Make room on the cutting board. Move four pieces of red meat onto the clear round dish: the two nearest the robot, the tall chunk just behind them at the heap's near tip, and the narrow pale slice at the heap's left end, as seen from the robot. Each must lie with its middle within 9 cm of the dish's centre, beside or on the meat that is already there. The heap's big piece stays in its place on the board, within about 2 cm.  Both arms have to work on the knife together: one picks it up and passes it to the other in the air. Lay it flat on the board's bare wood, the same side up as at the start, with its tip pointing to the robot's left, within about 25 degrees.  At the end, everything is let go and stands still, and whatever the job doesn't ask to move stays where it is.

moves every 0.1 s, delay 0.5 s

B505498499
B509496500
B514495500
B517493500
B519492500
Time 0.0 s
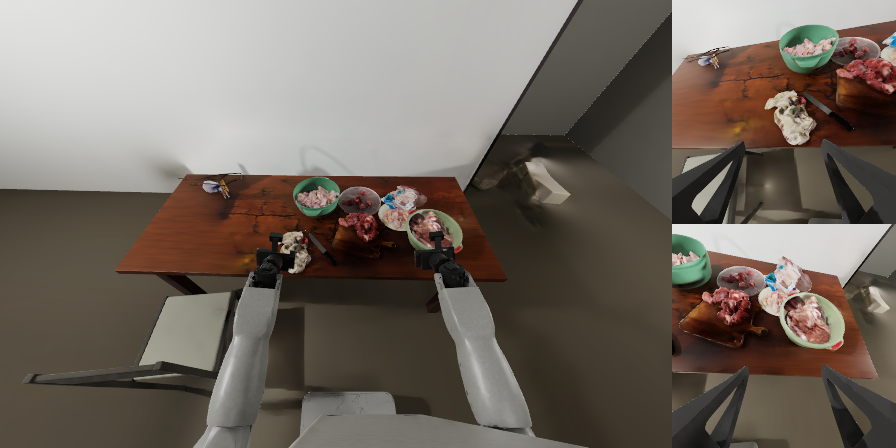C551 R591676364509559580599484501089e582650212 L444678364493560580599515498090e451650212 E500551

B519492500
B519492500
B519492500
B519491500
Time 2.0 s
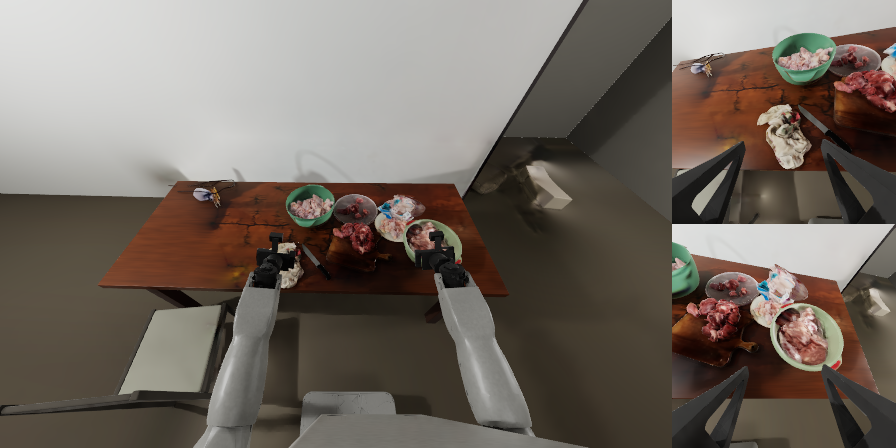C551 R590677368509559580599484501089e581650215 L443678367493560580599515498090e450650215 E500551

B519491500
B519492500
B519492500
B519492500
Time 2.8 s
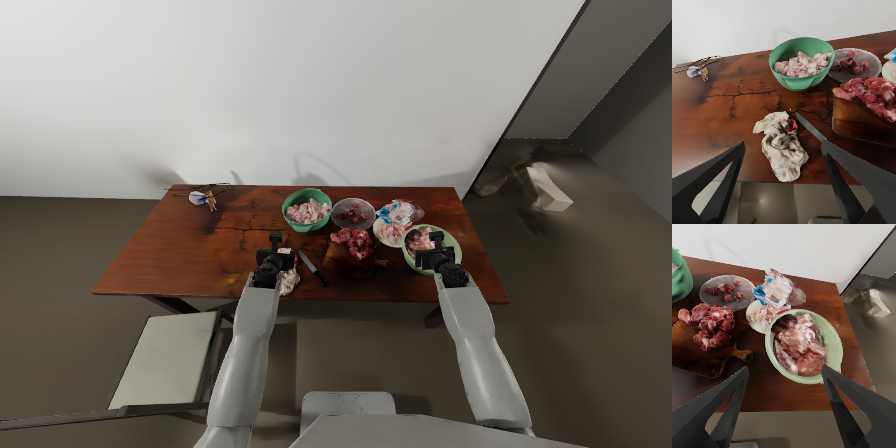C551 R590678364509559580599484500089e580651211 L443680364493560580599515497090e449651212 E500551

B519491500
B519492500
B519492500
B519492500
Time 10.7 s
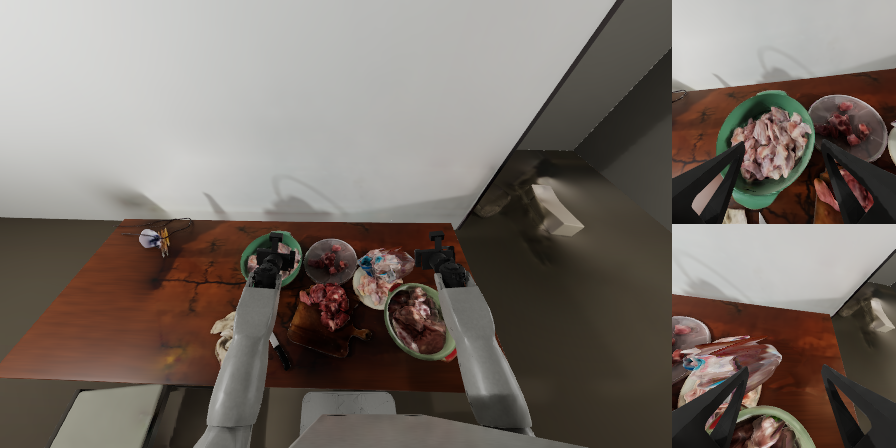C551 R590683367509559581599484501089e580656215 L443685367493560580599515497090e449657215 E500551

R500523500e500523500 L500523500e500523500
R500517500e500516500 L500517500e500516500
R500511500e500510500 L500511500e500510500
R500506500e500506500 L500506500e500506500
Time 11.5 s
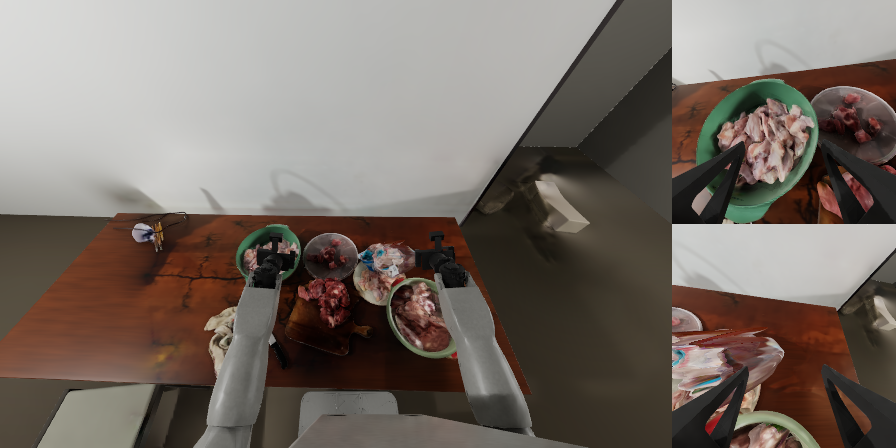C550 R589680365509559580599484501089e580652213 L442681364493560580599515498090e449652212 E500551

R500504500e500506500 L500505500e500506500
R500504500e500506500 L500504500e500506500
R500504500e500506501 L500504500e499506500
R500505500e500506500 L500505500e500506500
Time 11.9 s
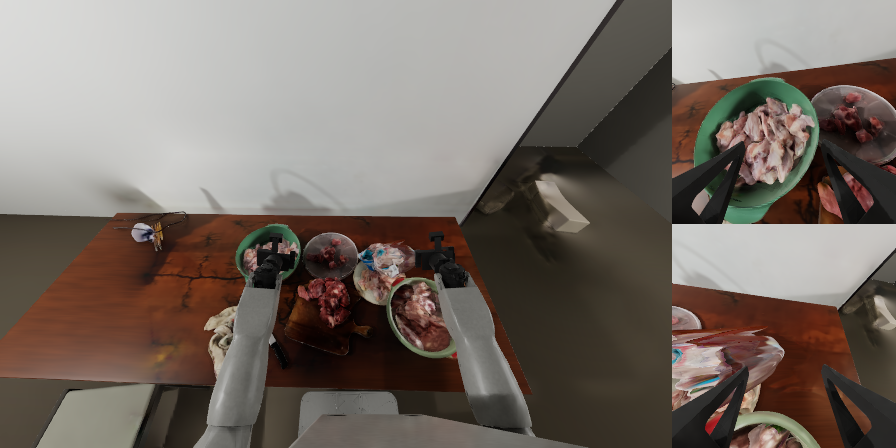C551 R586682364509559580599484501089e577655212 L439684364493560580599515498090e446655212 E500551

R500504501e500505500 L499504500e500505500
R500505500e500505500 L500504500e500505500
R500505500e500506500 L500504500e500506500
R500504500e500507500 L499505500e500507500
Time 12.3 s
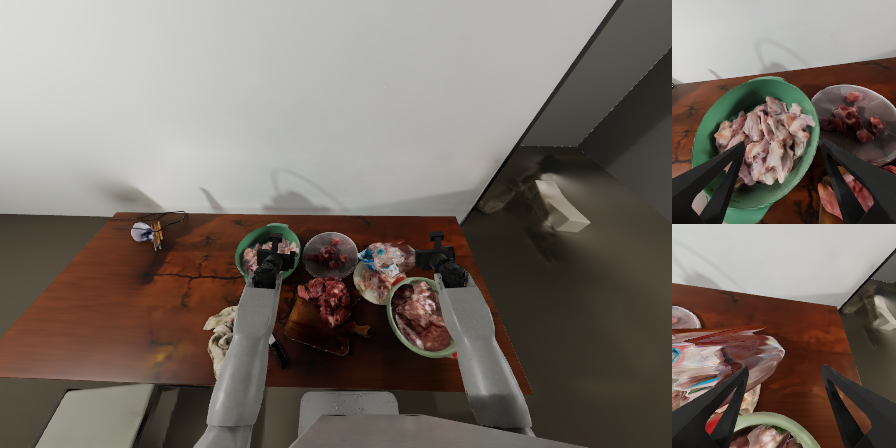C551 R586682364509559581599484501089e577655212 L439684364493560580599515498090e446655212 E500551

R500504500e500506500 L499504500e500506500
R500502500e500504500 L500503500e500504500
Re500503500 Le500503500
Re500503500 Le500503500
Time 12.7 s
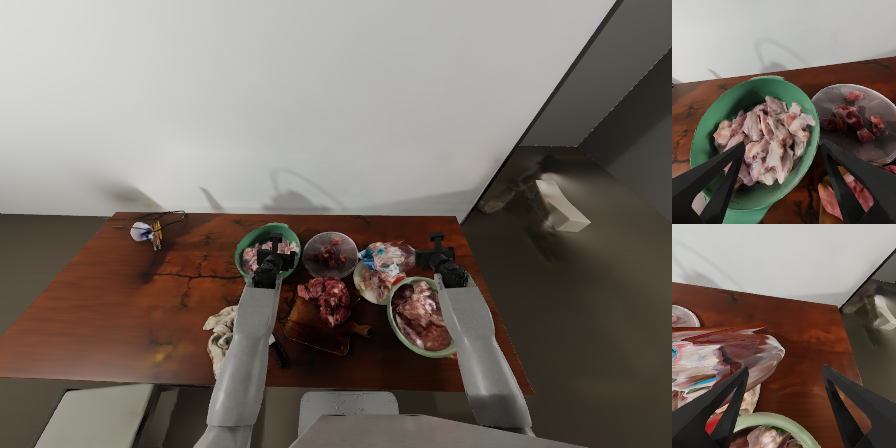C551 R586683364509559581599484501089e577655212 L439684364493560580599515498090e446655212 E500551

Re500503500 Le500503500
hold
hold
hold
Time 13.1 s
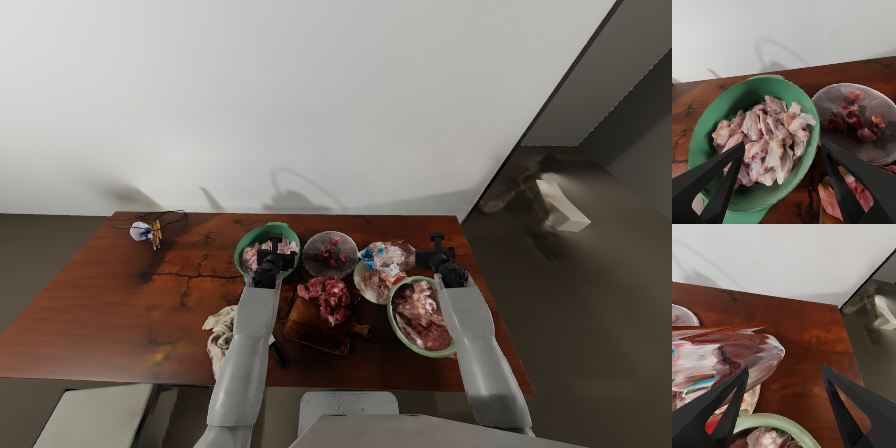C551 R591681360508559581599484501089e583654207 L444683358492560580599515498090e452654206 E500551

hold
hold
R499502500
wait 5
R500502500
hold
hold
L505501489497500497500
L510502478494499494500
L518502462490499490500
L524505451487499487500
L528507444484499485500
L530508441483499484500
L527515443485494489490e433487470
L524521438486488494490e467491464
L533534441490482499478e508496460
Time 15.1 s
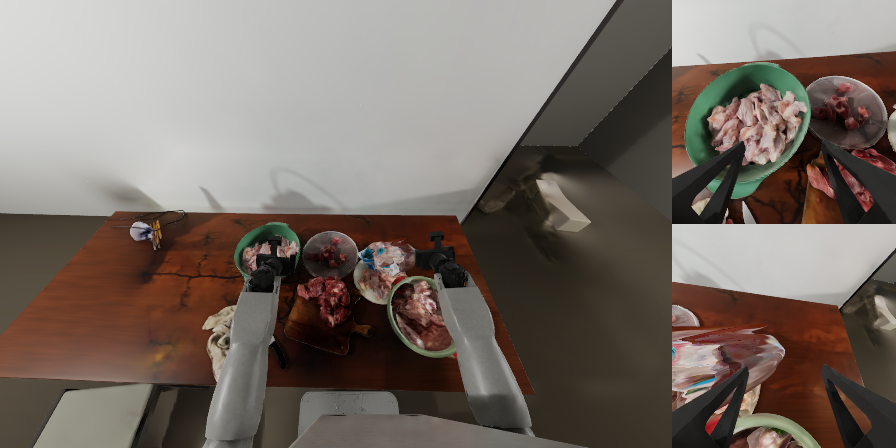C551 R597682360509559581599484500089e587655208 L455683348500570571600503497090e456655203 E500551

L542544449494478503484e542501462
L535545468497477504480e560504477
L526541485498479503489e564504492
L512533500495486497494
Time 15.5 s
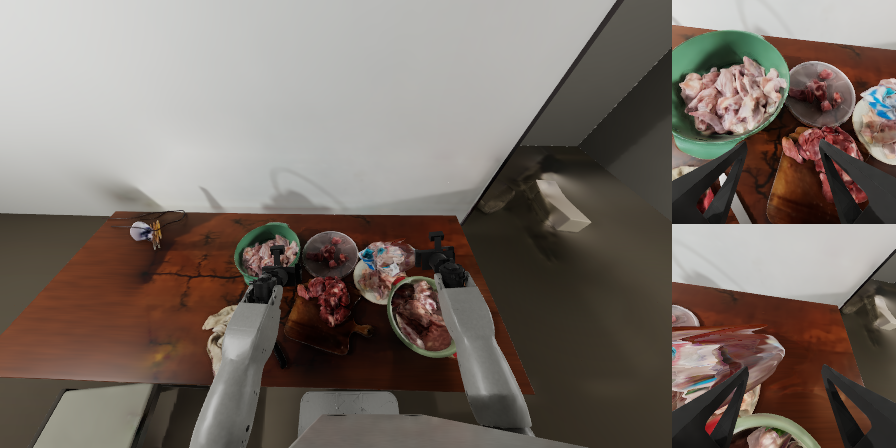C551 R597682360509559581599484500089e587655208 L460684337502576565600492506079e452653194 E500551

L505528507492492491500
L499514509495496494500
L498502507
L504500502
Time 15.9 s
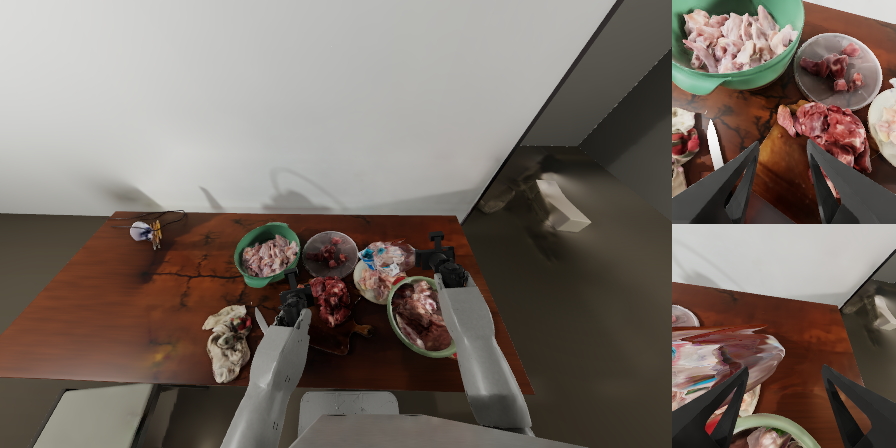C551 R597682360509559581599484500089e587655208 L472699323481579558594499533049e461653186 E500551

L503502500
L502502500
L502502499
L501502500
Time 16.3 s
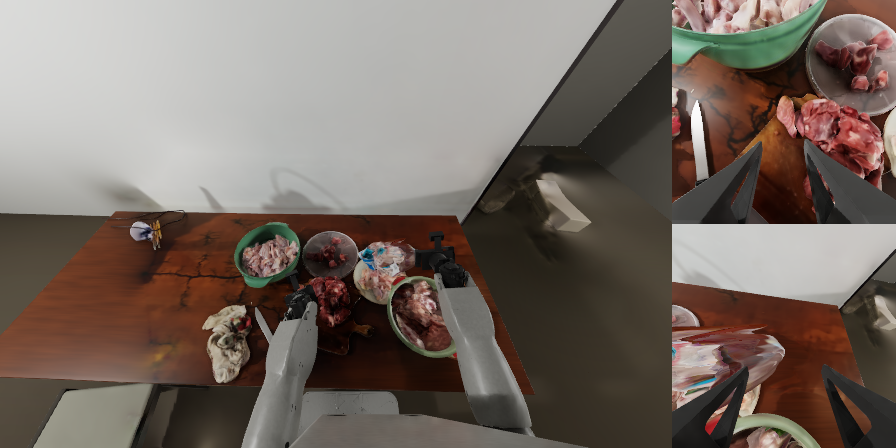C551 R597682360509559581599484500089e587655208 L472705325481584551591495541049e471654190 E500551

L501501500
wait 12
L500502500
hold
hold
L496512507499499501500
L492523513498498502500
L489532520498498503500
L488532525498498503500
L489527521
L490520517
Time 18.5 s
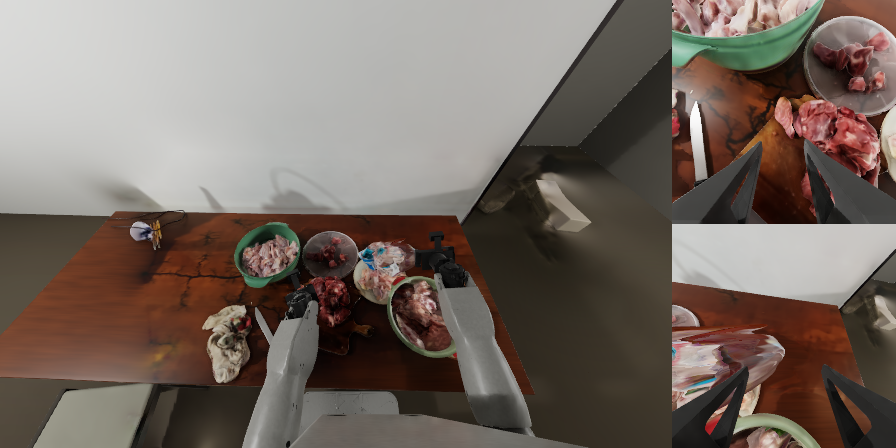C551 R597682360509559581599484500089e587655208 L472707325482585550591496541049e472654192 E500551

L491516513
L491516510
L493509507501500501495
L495502505501500501495
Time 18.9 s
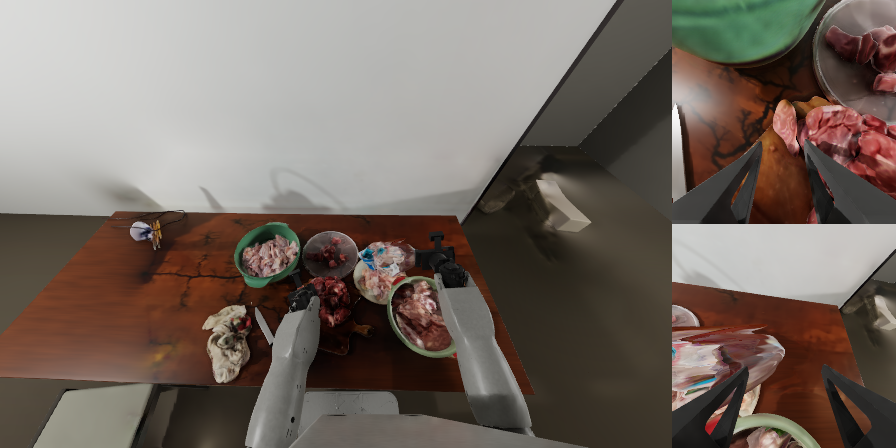C551 R597682360509559581599484500089e587655208 L470721333479586546590499543049e471655200 E500551

L496500503501500501490
L497500502500500501490
L497500502500500501490
L497500502501500501490
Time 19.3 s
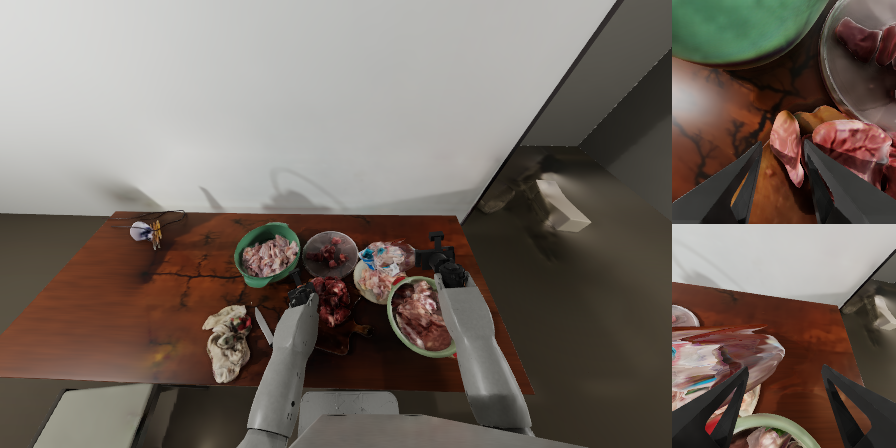C551 R597682360509559581599484500089e587655208 L468726335478586546590499543047e470656204 E500551

L497500502500500501490
L498501500500500500490
L500501501500500500490
L499501500500500500490
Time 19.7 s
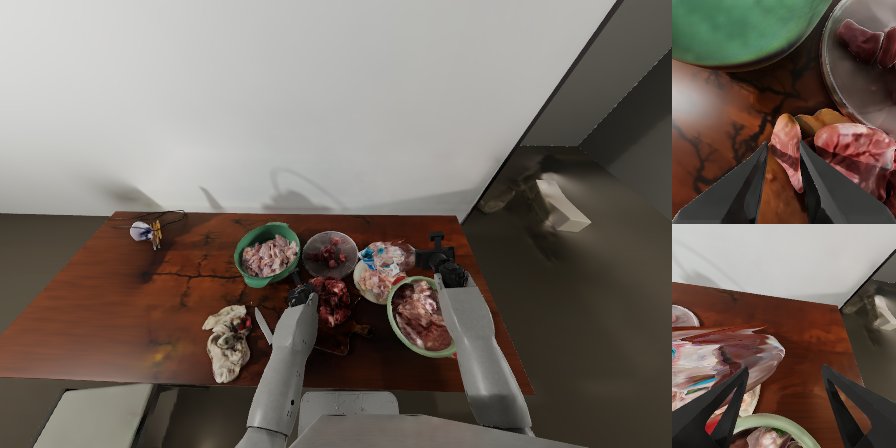C551 R597682360509559581599484500089e587655208 L468725336478585547590499544030e470656205 E500551

L500502500500500500490
L499501500500500500490
L500501500500500500495
L500502500500500500495
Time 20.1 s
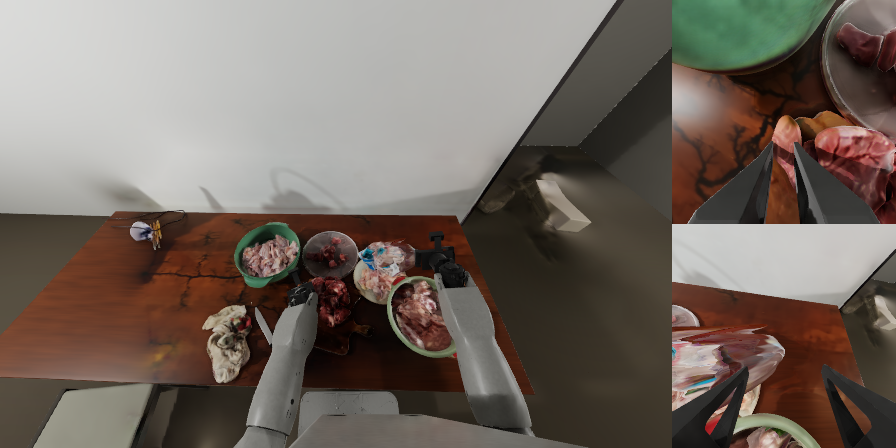C551 R597682360509559581599484500089e587655208 L467725336478585547590500543021e470656205 E500551

L500502500500500500495
L500501500500500500505
hold
hold
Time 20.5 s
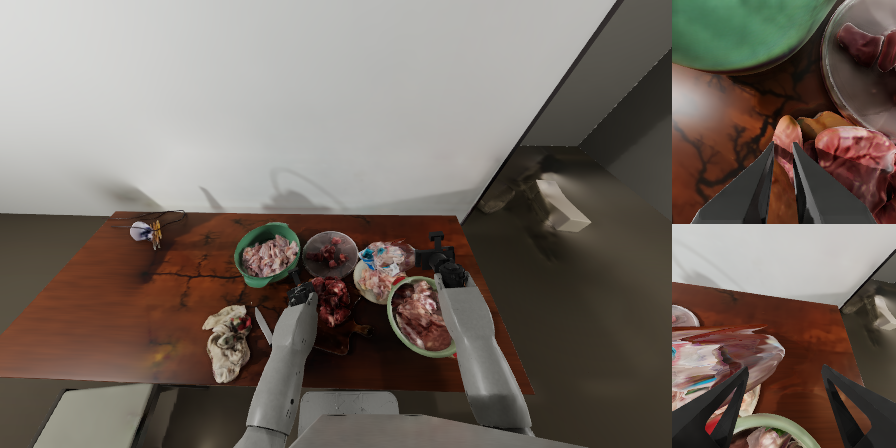C551 R597682360509559581599484500089e587655208 L467725336478585547590500543020e470656205 E500551

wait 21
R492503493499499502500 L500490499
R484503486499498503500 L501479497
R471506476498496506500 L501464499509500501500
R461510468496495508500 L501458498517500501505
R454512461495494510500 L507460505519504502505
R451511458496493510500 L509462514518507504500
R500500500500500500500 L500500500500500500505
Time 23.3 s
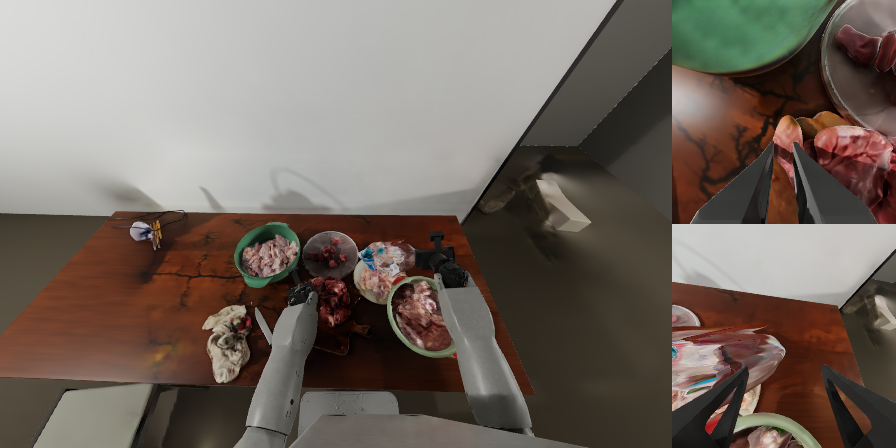C551 R595681359508558581599485501089e586655205 L467720337477585548590500543015e469655203 E500551

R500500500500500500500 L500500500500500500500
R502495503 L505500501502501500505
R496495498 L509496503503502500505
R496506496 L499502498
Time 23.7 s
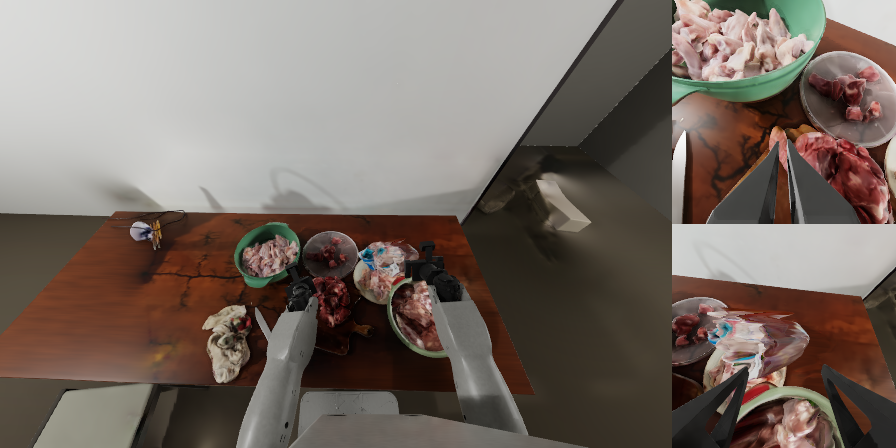C551 R578684346494562578599497510089e583655198 L470704339478570568592492538009e466655197 E500551

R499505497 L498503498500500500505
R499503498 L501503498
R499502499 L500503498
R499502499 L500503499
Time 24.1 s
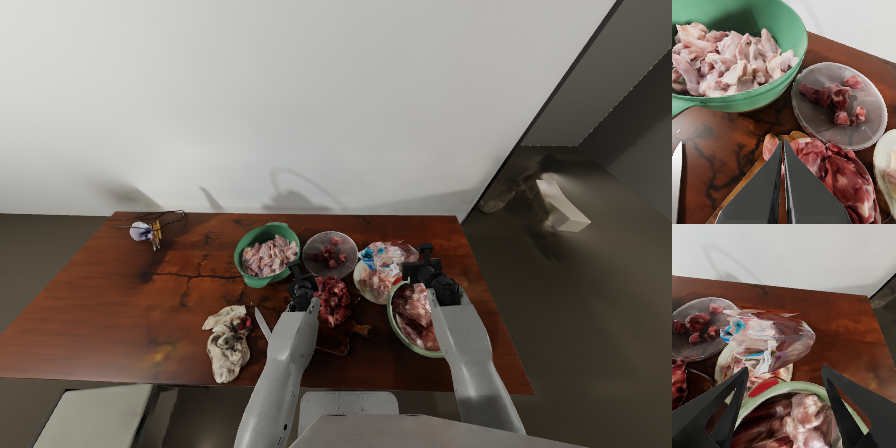C551 R578682346494562579599497510089e582655195 L471702341479569569592491537000e465655196 E500551

hold
hold
L501505491495499499519
L501510481490498499519
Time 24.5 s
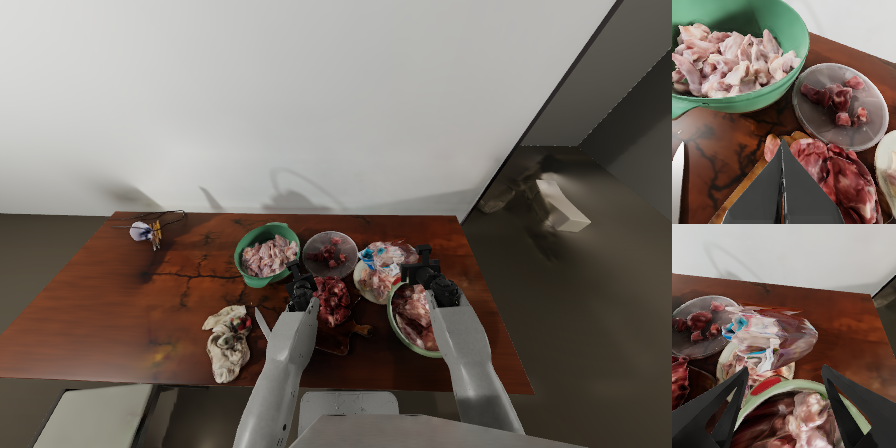C551 R578683346494562578599497510089e582655195 L470703340478570568592492538000e465655196 E500551

L503512476487497498529
L506511476487497498518e525500494
L507510478489497497524
L507509479490497498516
L505507487493499498508
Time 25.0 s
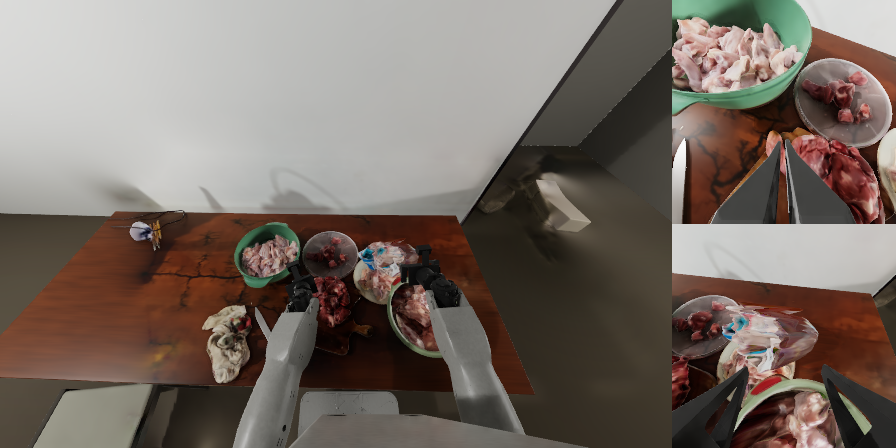C551 R578683346494562578599497510089e582655195 L469705337477574563592495539018e466655195 E500551

L504503497
L502500502
hold
hold
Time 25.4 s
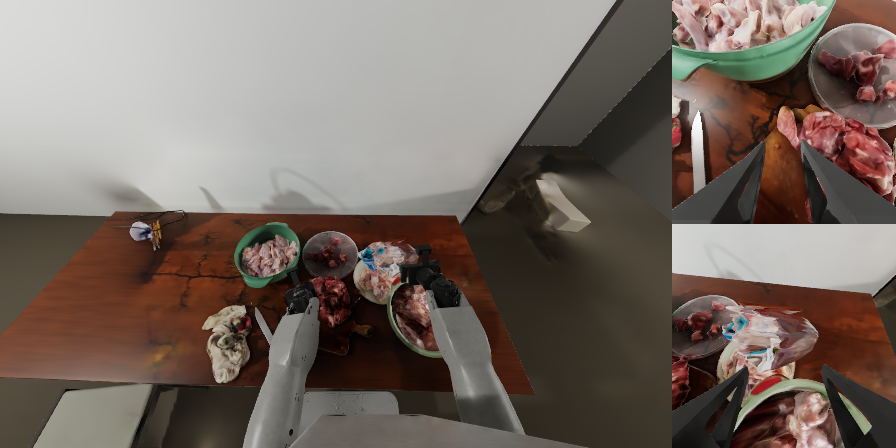C551 R578683346494562578599497510089e582655195 L470709327477585548590500543049e473654193 E500551

hold
hold
L498510508
L495519515
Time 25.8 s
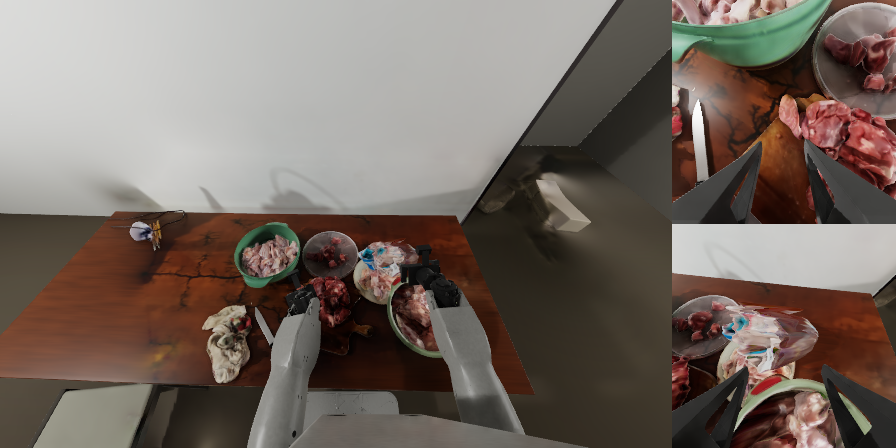C551 R578683346494562578599497510089e582655195 L471710326477586546590500543049e474654194 E500551

L491527520
L488529522
L488525518
L490519513
L493515511
L494515510
L495509506501499501495
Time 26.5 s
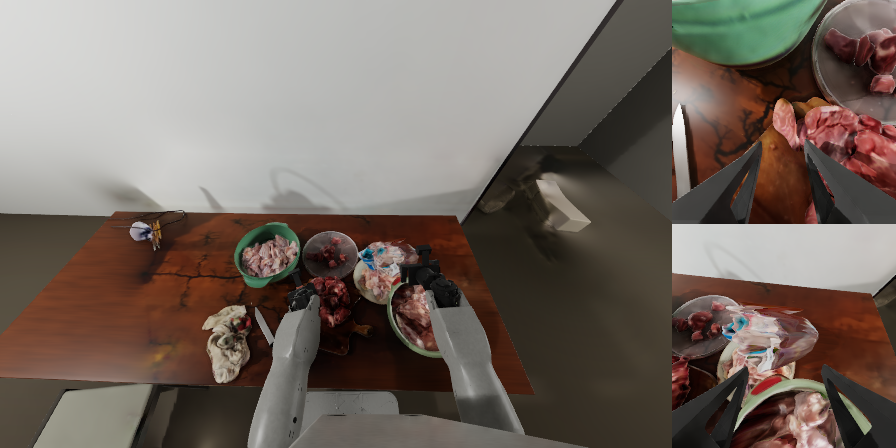C551 R578683346494562578599497510089e582655195 L470719332479586546590499543049e473655199 E500551

L496503503501499501495
L498500501500500501490
L499501501500500500490
L499501501500500500490
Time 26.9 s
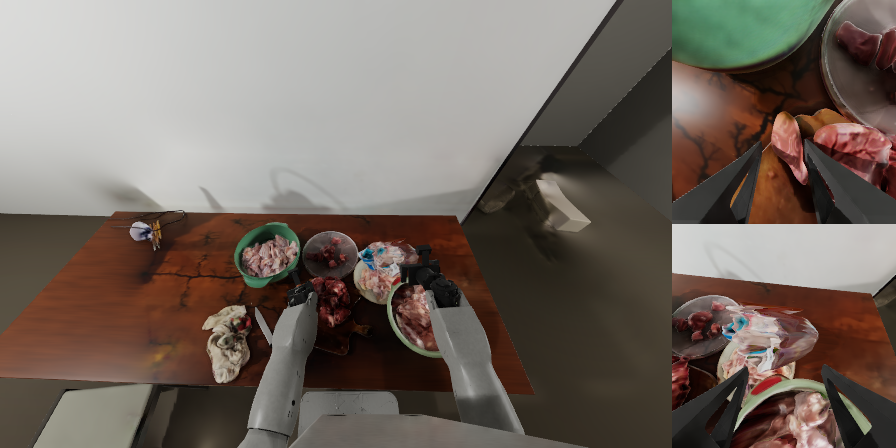C551 R578683346494562578599497510089e582655195 L467726336478586546590499544048e471655205 E500551

L500501501500500500490
L500500501500500501490
L500501500500500500490
L499501500500500500490
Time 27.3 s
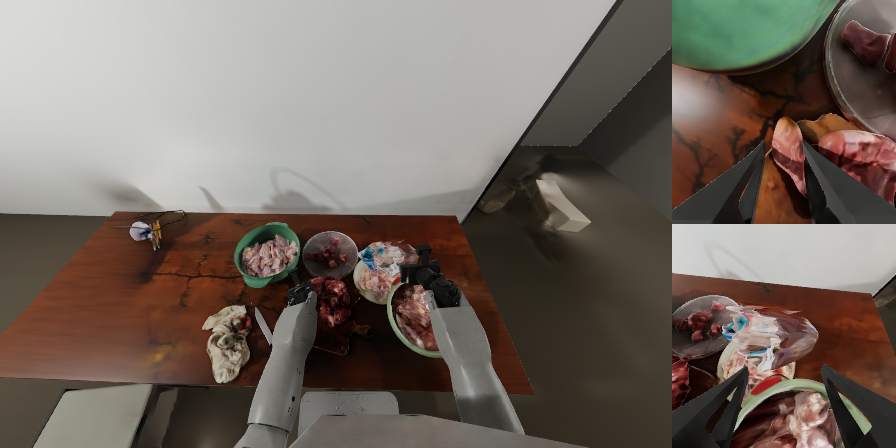C551 R578683346494562578599497510089e582655195 L467727337478586546590500544034e471656206 E500551

L499502500500500500490
L500502500500500500490
L500501500500500500495
L500501500500500500495
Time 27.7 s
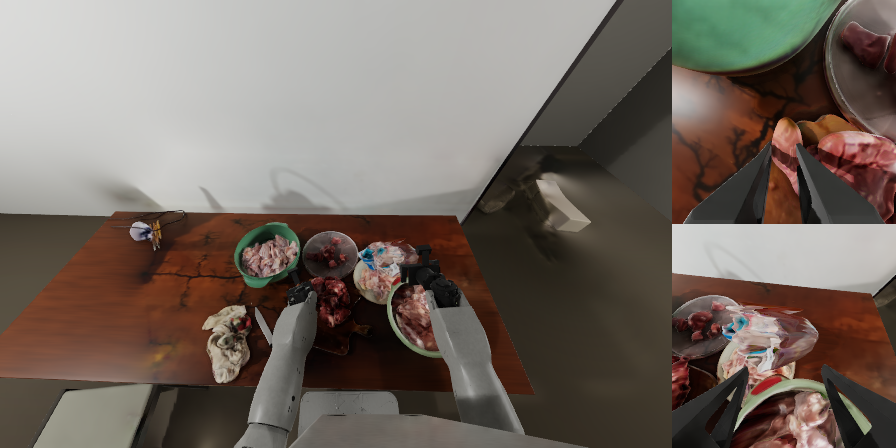C551 R578683346494562578599497510089e582655195 L466726337477586546590500544023e471656206 E500551

L500501500500500500495
L500501500500500500505
hold
hold
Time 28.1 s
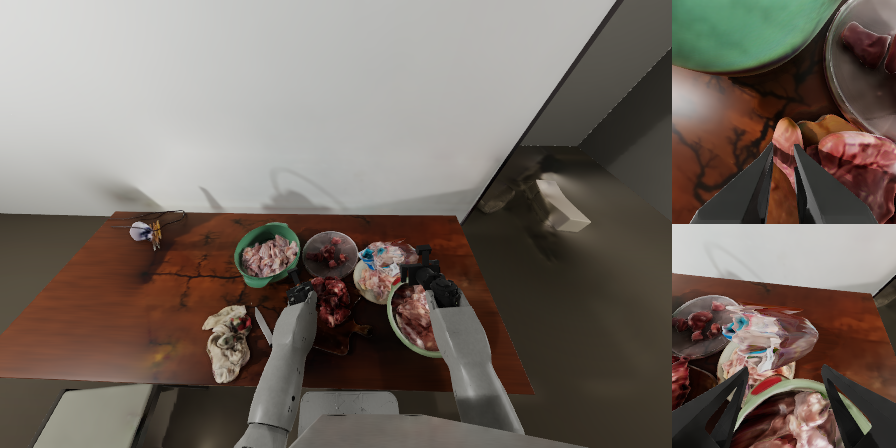C551 R578683346494562578599497510089e582655195 L466726337477586546590500544021e471656206 E500551

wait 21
R491503493499499502500 L500490499
R483505486499498503500 L500479497
R469507475498497505500 L501465499510500501500
R460509467497496507500 L501459498517500502500
R453511461497495509500 L507459504519504502500
R451513458497495509500 L509461514518507503500
R451516456495491506500 L515477534509512504500
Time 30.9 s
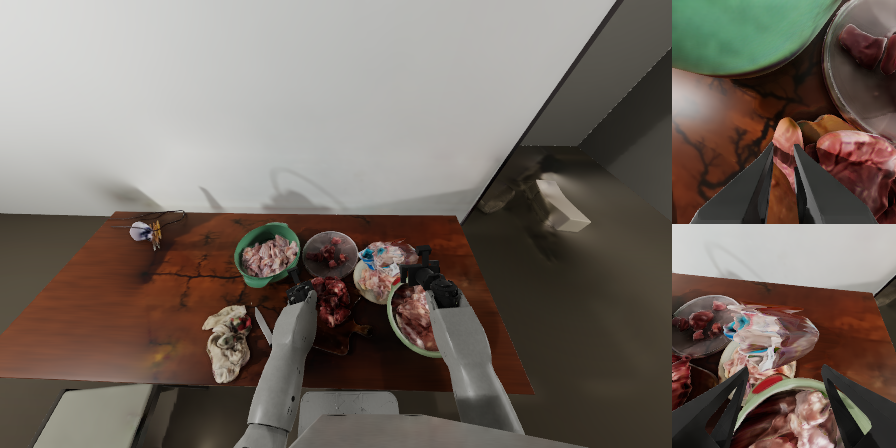C551 R575683344492563578599499511089e581654192 L466721337477585547590500544021e470655204 E500551

R470511473496493503500 L511491529502510504500
R473510474496491502500e516498489 L517497541498513504500
R469513470494483498500e535499497 L524499552497517504500
R456520459491474496500 L530504562496521505500
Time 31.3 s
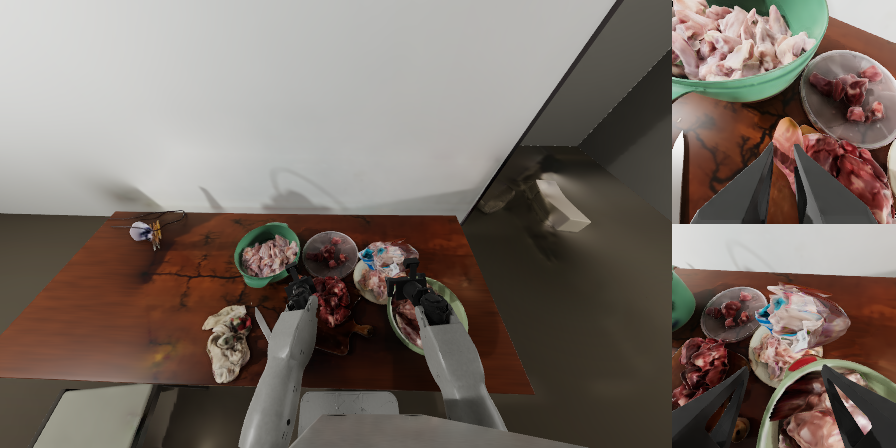C551 R554688328478564573597512519089e577652181 L470704342479570569593492536021e466655200 E500551

R457524459490472495500 L528505568495522506500e485491578
R463523465492473494500 L528510569493524506500e485485585
R473523481498481492500 L519527552487517504500e495484577
R479525493504488490500 L512542537482511501500e504483570
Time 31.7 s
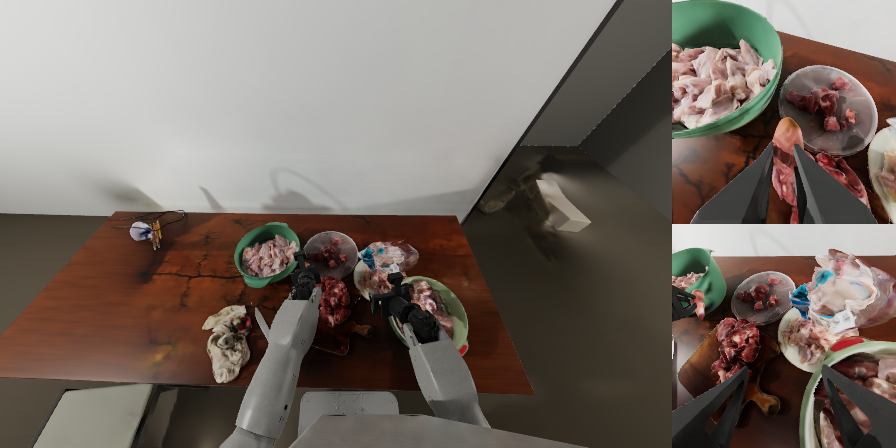C551 R541691317465568565593517533089e580651177 L478704353489571569598496520021e461655210 E500551

R485522503508497491500 L504542524483505500500e507486554
R488517507510502492500 L502535514487502500500e507489539
R496509507507503495500 L501521508495500500500
R497504501 L505515503
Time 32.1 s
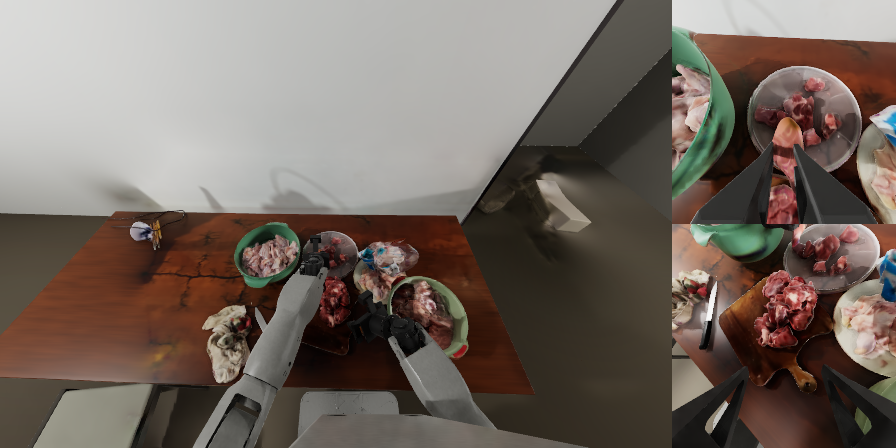C551 R522701301450577540576517563089e593650180 L489707370501575566600500498021e458652231 E500551

L504513499
L503507498
L503503499
L503502500
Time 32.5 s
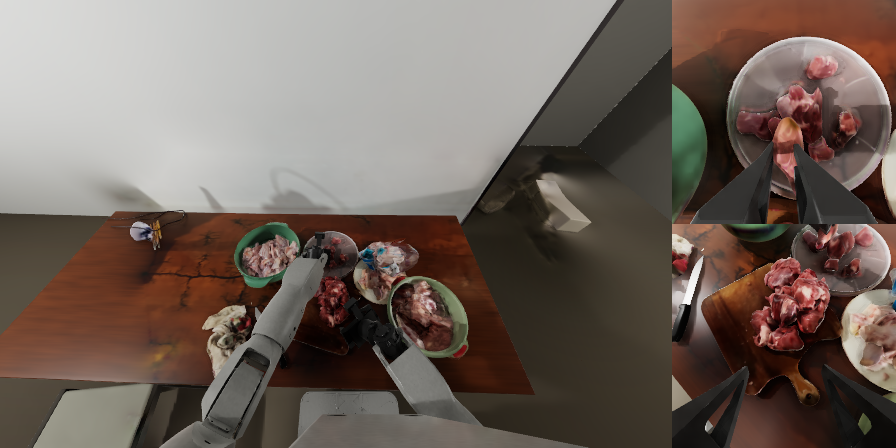C551 R518707302459578548577501564089e593651182 L488720377503585552600501493021e459648246 E500551

L503503499
L503503499
L502503499
L502502499
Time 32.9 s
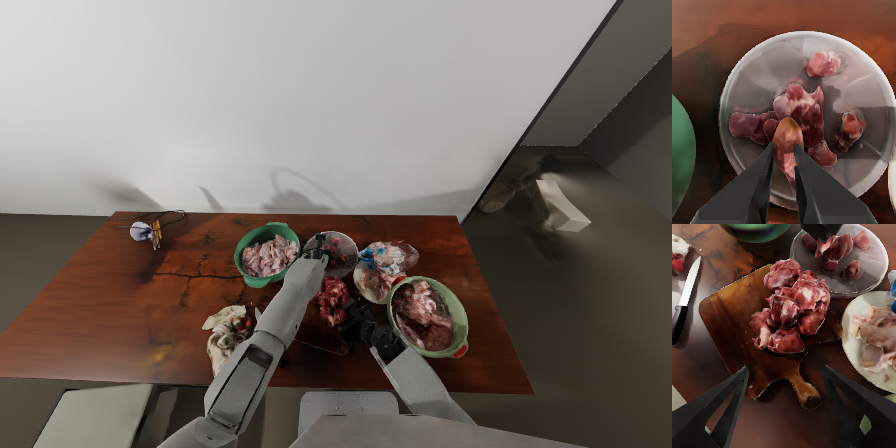C551 R517707302459578548577501564089e592651182 L489723377503585552600500493021e460648247 E500551

L502502500
L502502500
L501502500
L501502499
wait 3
R500511502499501499495 L501501500500500500514
R500522504498502498495 L501501500500500500510
R500533506496504497495 L500500500500500500521
R497535510497505496500 L497500501501500501515
R494529512498504497500 L496501501500500501509
R491522511 L497501501
R489513511 L497489498e489502497
R488508512 L498477495e485503492
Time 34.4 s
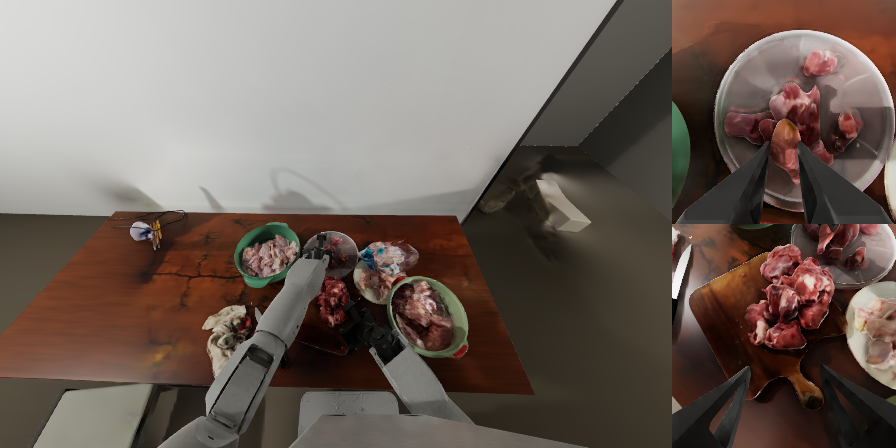C551 R518716302462581546578501562083e590652183 L490723376504585552600500493037e460648247 E500551

R487503513 L493466490502500500500
R486501513 L488465483503500501500
R489500515 L482469466505500501500
R491500517e485504513 L476472454508500501500
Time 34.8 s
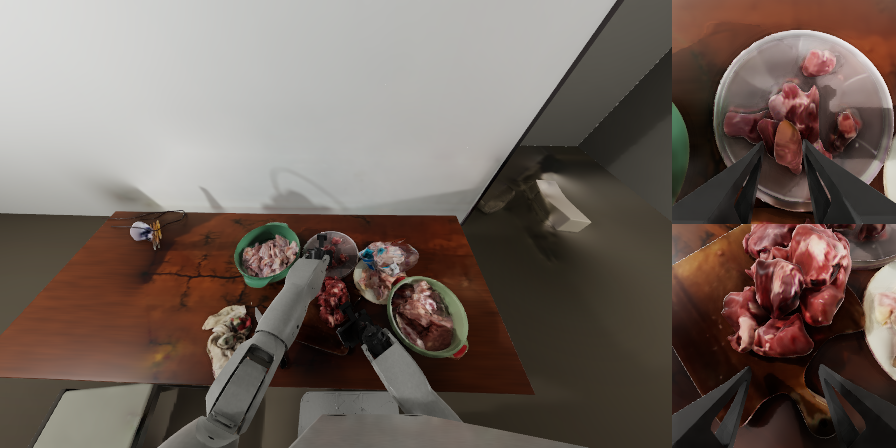C551 R517725305466583545580500559083e584653187 L491722376504586551600500493046e459648246 E500551

R494499512500500500495e488503508 L471473445509500501500e450505437
R495499505500501500495 L467471440510500502500e444498434
R497500502500500500490 L462474437510502502500e436490431
R498501501500500500490 L463478432511504501500e434482428
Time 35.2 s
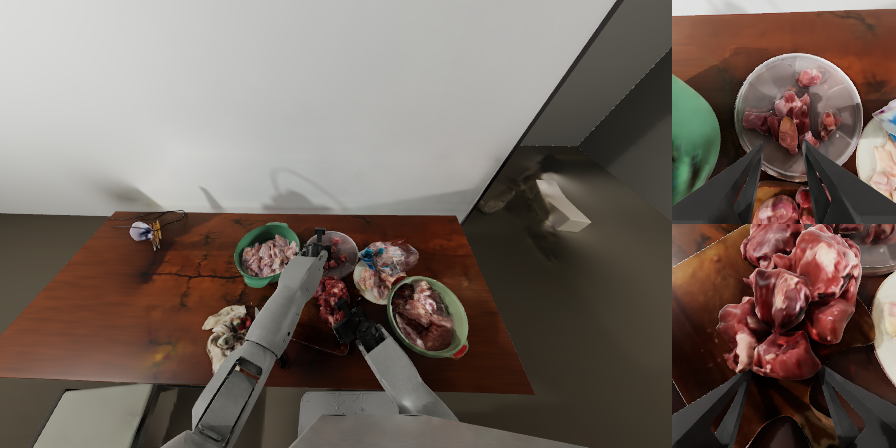C551 R512727309466582545580500559082e580654191 L488705372504583556600500493046e451650237 E500551

R500501501500500500490 L463491425510508499500e428472425
R500501501500500500490 L463500420509511498500e426462423
R500501501500500500495 L464505421508511498500e431457427
R500501501500500500495 L466506423508511499500e436453432
